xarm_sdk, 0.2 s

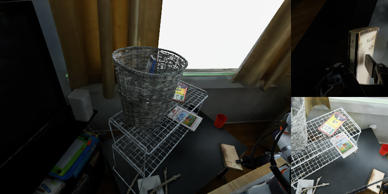R 223 -313 11, 43 73 -52, 27 45 85, 36. Camera 22 457 869, 73 -31 -61, -35 -94 6
arm.set_servo_cartesian([223.5, -313.3, 10.7, 121.7, -0.3, 149.1])
arm.set_gripper_position(344)

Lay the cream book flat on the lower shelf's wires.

arm.set_servo_cartesian([224.1, -311.3, 22.6, 121.7, -0.3, 149.2])
arm.set_gripper_position(0)
